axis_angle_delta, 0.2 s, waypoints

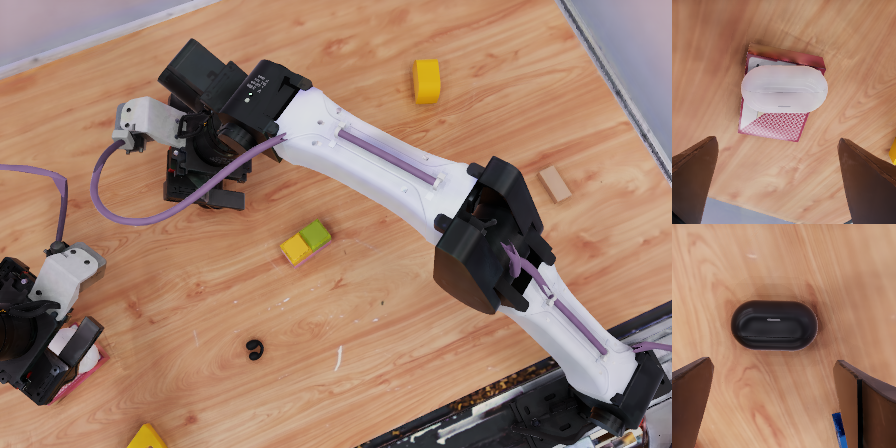R 460 46 60, 19 53 -82, 94 -35 -1, 84. L 313 301 93, 10 -15 -98, -85 -53 0, 81. Camera 157 -6 755, 24 -10 -96, -39 -92 0

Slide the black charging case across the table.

right position: 0.0 -0.2 0.1; rotation: -0.26 0.74 0.62 0.2; gripper: 8.5
left position: -0.1 -0.1 -0.2; rotation: -0.24 0.97 0.06 1.1; gripper: 8.1
